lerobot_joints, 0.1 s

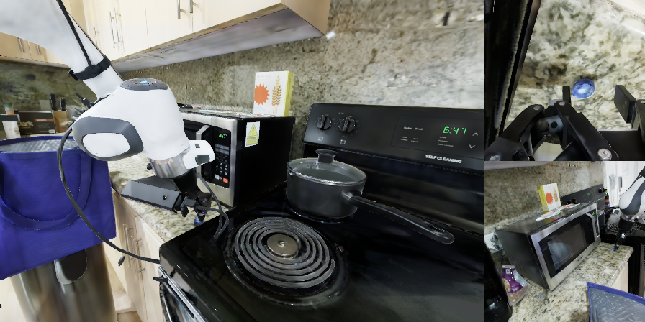R joints -14 12 9 -136 36 166 -60, 577 -57 34, 34 14 -93, -38 92 0, 48. Camera 325 -461 329, 70 65 -29, 69 -72 5
{"j1.pos": -13.6, "j2.pos": 12.2, "j3.pos": 8.7, "j4.pos": -135.7, "j5.pos": 35.7, "j6.pos": 165.8, "j7.pos": -60.3, "grip.pos": 55}

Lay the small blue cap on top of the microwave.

{"j1.pos": -13.6, "j2.pos": 15.6, "j3.pos": 9.2, "j4.pos": -133.1, "j5.pos": 36.3, "j6.pos": 166.7, "j7.pos": -60.9, "grip.pos": 55}
